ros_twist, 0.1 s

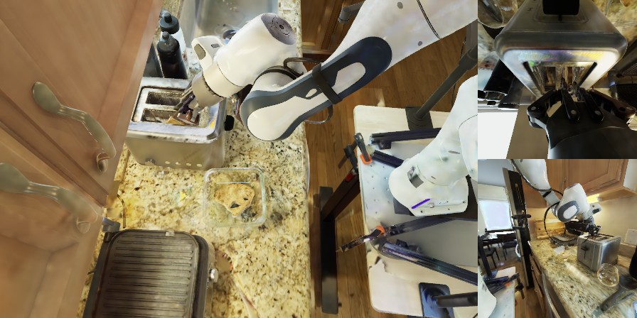R 680 -36 208, 64 0 -77, 0 100 1, 22. Camera 494 400 828, 4 -46 -89, -100 -9 0

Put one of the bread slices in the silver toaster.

twist: {linear: {x: 0.000, y: 0.000, z: 0.000}, angular: {x: 0.00, y: 0.00, z: 0.00}}
gripper: {position: 0.022}
